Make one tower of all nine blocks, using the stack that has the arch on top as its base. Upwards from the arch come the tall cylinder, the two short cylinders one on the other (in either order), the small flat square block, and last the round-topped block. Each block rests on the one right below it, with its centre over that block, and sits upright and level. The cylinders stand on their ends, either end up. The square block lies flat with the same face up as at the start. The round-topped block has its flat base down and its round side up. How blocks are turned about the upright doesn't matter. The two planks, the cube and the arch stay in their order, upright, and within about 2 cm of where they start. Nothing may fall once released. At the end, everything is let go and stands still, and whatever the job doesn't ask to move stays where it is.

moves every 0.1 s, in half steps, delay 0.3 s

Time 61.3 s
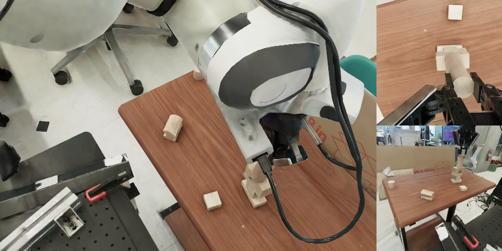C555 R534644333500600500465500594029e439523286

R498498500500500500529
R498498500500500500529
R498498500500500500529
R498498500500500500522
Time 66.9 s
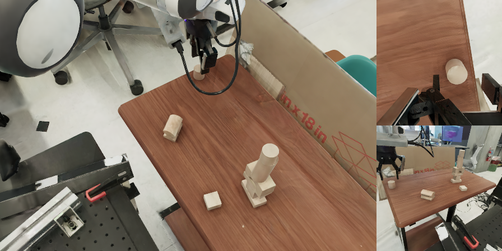C555 R507675415500600501465499594058e450553326

hold
hold
hold
hold
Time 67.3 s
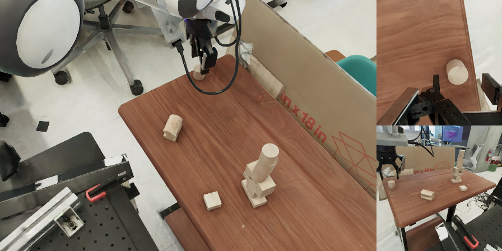C555 R507675415500600500465500594058e450553326

R500510500
R500522502
R500534502
R502544504
R502542504
R504538506
R506526508
R506516510
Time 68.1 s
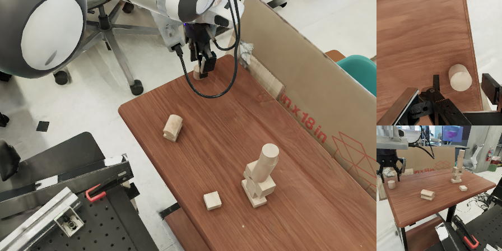C555 R506678414499600499465501594058e450555326

R508510512
R508506512
R508506512
R506508512
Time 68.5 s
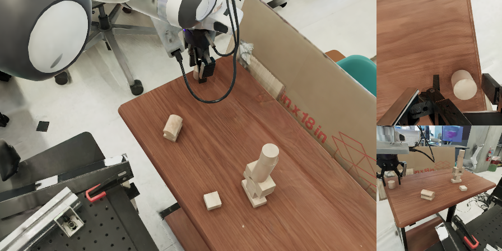C555 R505681413498600498465501594058e451556327

R504508508504500498460
R502508506502500498460
R502504502502500500460
R502500500500500500460
